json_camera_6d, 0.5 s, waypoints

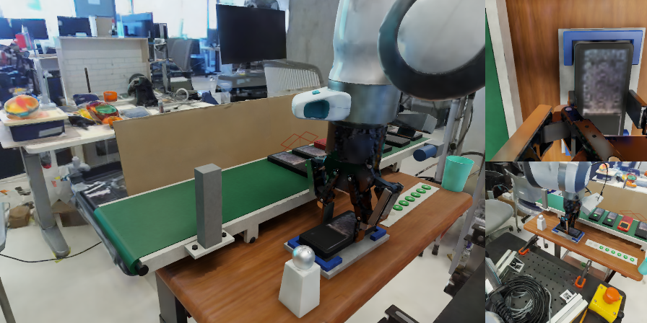R 151 99 481, -1 93 37, 61 30 -74, 53. Camera 295, 2 -93 -37
{"arm": {"position": [0.151, 0.099, 0.481], "rotation": [0.794, -0.214, 0.569, 0.607, 0.300, -0.736], "gripper": 0.053}}

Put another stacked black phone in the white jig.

{"arm": {"position": [0.151, 0.105, 0.483], "rotation": [0.793, -0.213, 0.570, 0.608, 0.303, -0.733], "gripper": 0.035}}
